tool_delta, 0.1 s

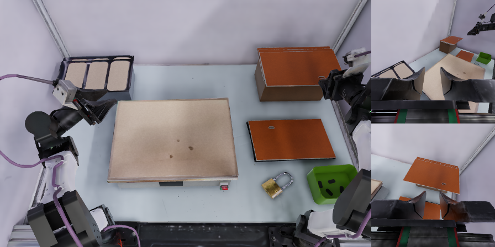R 439 669 585, -19 23 96, 97 -10 22, 37. L -236 625 495, 72 -14 68, 69 0 -73, 42. Camera 937, -1 84 54, 100 2 0

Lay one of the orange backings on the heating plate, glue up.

R480495508501506475501 L500500500500500500499
